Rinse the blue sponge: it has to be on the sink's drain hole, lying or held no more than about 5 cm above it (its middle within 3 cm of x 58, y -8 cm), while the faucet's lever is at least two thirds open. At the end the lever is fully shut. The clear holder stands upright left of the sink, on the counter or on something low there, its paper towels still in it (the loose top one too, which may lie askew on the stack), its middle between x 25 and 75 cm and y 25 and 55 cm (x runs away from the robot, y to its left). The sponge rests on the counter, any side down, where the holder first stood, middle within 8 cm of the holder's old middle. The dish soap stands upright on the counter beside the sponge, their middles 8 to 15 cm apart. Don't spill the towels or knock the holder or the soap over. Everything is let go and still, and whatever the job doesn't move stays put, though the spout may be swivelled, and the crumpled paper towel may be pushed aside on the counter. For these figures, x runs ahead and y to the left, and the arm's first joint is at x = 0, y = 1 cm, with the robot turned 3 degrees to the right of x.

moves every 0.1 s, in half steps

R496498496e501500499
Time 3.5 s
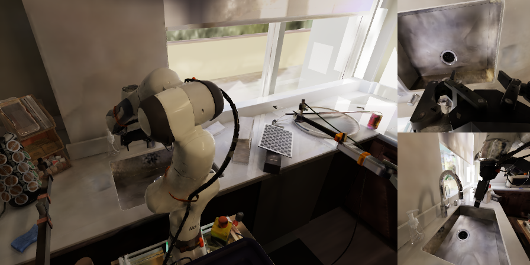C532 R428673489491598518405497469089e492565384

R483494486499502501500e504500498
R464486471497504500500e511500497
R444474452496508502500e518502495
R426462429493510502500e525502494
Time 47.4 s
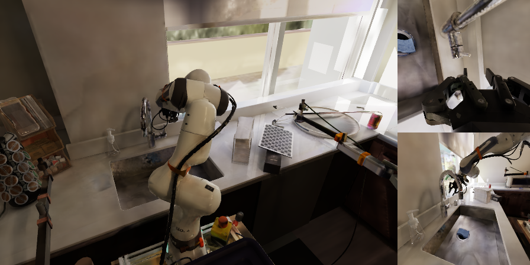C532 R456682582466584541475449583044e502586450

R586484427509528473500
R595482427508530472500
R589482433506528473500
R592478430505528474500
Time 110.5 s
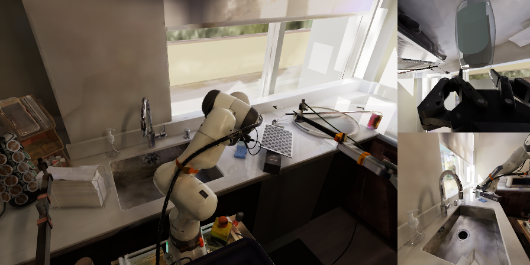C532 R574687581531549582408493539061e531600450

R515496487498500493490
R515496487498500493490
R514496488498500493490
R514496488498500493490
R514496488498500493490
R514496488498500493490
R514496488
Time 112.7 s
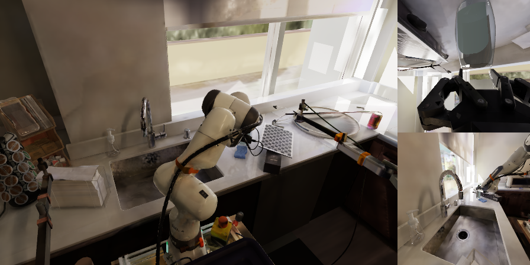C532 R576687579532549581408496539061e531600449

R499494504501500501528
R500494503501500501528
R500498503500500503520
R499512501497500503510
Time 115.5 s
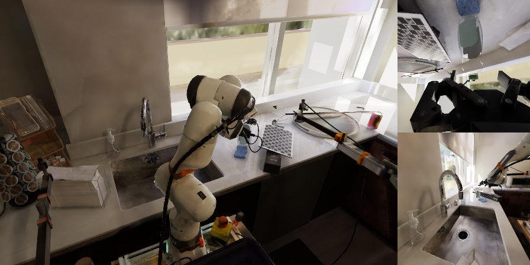C532 R568673561529560574408495540088e519579433

hold
hold
hold
R503502503
R503502503
R503502503
R503502503
R503502503
R503502503
R503502503
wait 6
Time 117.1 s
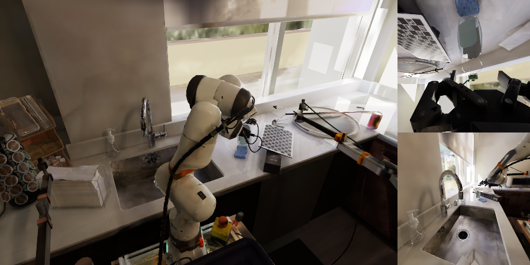C532 R568673561529561574408495540088e518578432

hold
R502498504
R502498504
R502498504
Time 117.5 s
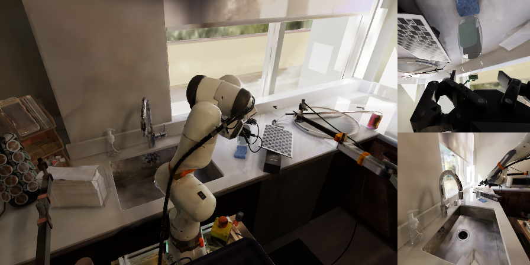C532 R568673561529561574408495540088e518578432

done
